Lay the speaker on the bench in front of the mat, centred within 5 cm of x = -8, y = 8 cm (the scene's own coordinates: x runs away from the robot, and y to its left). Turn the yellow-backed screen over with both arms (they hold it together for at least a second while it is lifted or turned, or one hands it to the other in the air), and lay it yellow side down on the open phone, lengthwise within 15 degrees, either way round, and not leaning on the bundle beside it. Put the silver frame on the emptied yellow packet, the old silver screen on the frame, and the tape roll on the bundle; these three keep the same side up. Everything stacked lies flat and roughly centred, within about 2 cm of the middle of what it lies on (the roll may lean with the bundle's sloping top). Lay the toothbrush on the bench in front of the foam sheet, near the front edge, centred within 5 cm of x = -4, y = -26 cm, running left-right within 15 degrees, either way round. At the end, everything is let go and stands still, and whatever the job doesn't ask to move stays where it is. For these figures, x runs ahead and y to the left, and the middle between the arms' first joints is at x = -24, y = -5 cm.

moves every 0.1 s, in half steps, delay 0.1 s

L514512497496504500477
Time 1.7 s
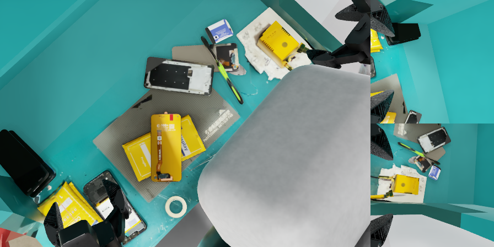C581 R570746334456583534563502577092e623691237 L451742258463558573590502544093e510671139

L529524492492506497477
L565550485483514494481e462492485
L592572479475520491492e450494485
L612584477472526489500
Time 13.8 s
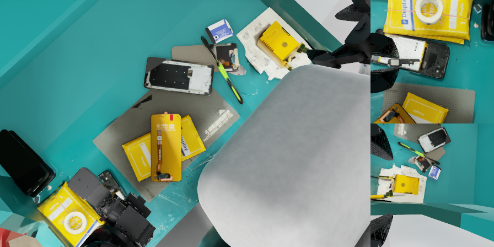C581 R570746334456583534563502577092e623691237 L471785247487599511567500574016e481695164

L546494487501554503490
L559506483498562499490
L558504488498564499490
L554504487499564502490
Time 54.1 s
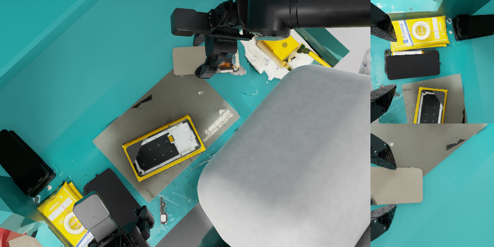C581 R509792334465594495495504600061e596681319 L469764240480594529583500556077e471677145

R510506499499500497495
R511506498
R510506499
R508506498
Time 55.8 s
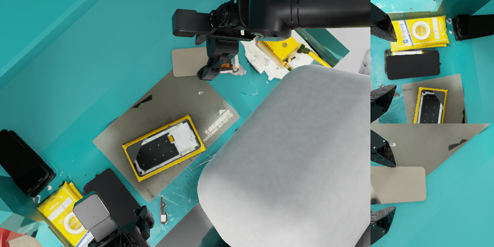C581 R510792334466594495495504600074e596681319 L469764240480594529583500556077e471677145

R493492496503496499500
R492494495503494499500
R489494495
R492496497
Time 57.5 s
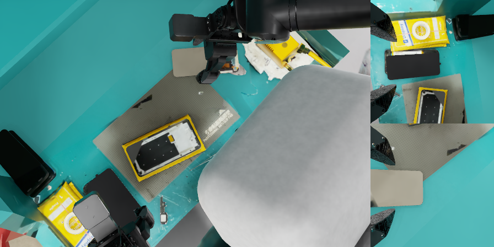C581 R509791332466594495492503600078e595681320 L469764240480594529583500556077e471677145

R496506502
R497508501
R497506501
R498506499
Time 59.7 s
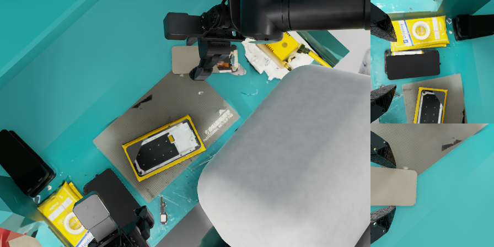C581 R505793334465593495492502600069e593681319 L469764240480594529583500556077e471677145

R508506498
R508506498
R508498498
R508488498
R502464489
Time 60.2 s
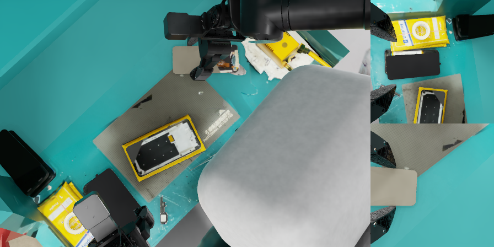C581 R506793334466594495492502600069e593681320 L469764240480594529583500556077e471677145

R488438482501496503490
R464448448501488506490
R453472417501480503490
R446490381499476502490
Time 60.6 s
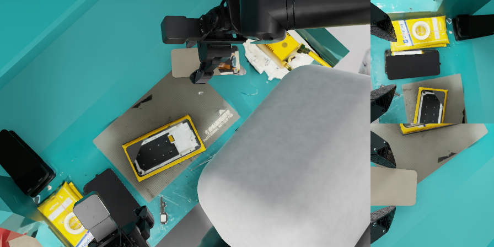C581 R504785327466594494487501599069e594680320 L469764240480594529583500556077e471677145

R445496379502474501490e459532471
R446498374499474502490e453534465
R448500366497474501490
R448500374499474502490
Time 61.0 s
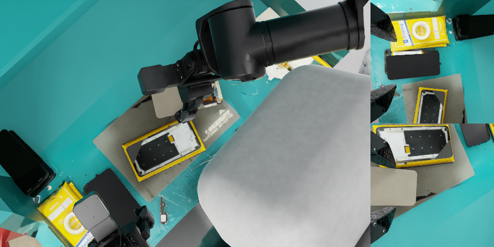C581 R492784301468594489468500595069e584686315 L469764240480594529583500556077e471677145

R448500374499474502490
R454506391500478500490
R460514407500480500490
R479522451500488500490
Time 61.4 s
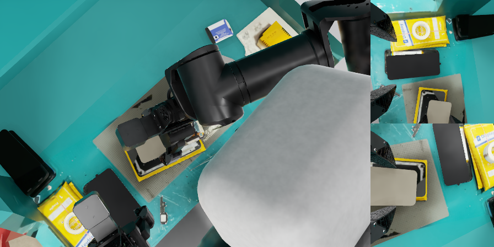C581 R483786279470594484453500588069e574689309 L469764240480594529583500556077e471677145

R495526482e490512479
R503520502e500510486
R501510491
R496502495
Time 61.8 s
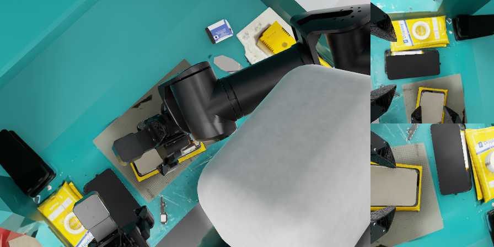C581 R483789277470594484451500587069e571691306 L469764240480594529583500556077e471677145

hold
R498498496
R499498494
R498498496
R499500497
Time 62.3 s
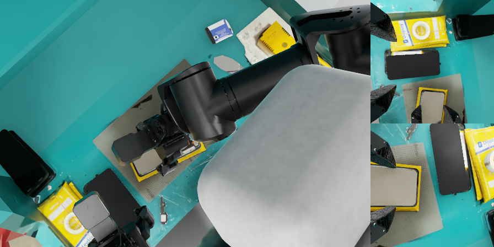C581 R482790277470594483451500587069e571691306 L469764240480594529583500556077e471677145

hold
hold
hold
hold
R500498500500500500516
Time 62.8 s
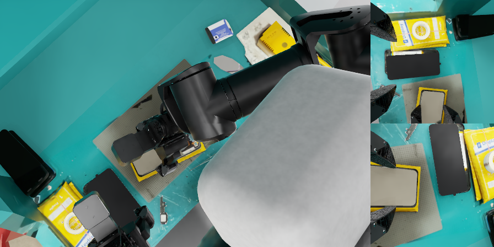C581 R482790276470594483451500587069e571691306 L469764240480594529583500556077e471677145

R500496500500500500516
R500478500500500500514
R502460501501500498507
R511428509
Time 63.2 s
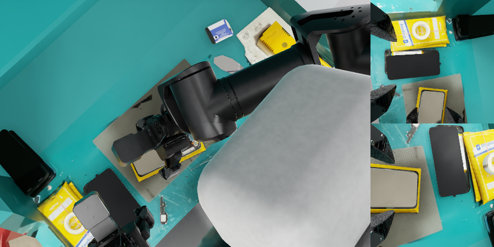C581 R483787276471594483451501587083e572690307 L469764240480594529583500556077e471677145

R524406518
R538406527
R544414528
R534442522
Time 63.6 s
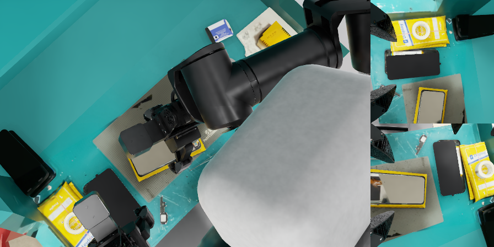C581 R492769279472594483451502587084e578687313 L469764240480594529583500556077e471677145

R519460515
R508482505
R501492506
hold
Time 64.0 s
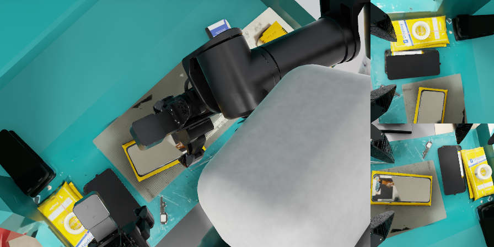C581 R494764281471594483451501587084e582685315 L469764240480594529583500556077e471677145

hold
hold
hold
hold
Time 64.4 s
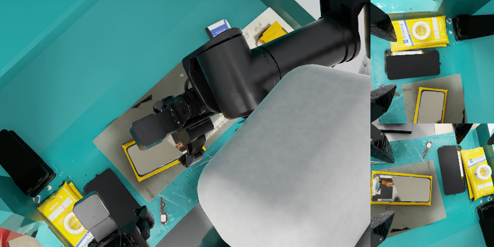C581 R494764281471594483451501587084e582685315 L469764240480594529583500556077e471677145

hold
hold
hold
hold
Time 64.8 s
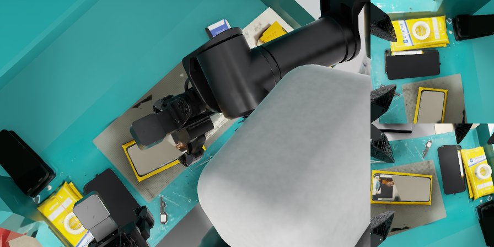C581 R494764281471594483451500587084e582685315 L469764240480594529583500556077e471677145

hold
hold
hold
hold
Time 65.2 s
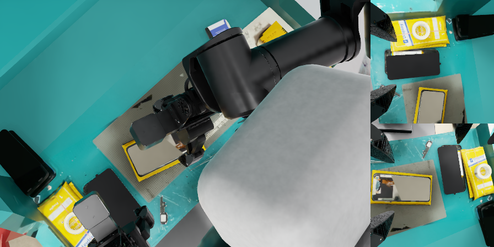C581 R494764281471594483451500587084e582685315 L469764240480594529583500556077e471677145

done
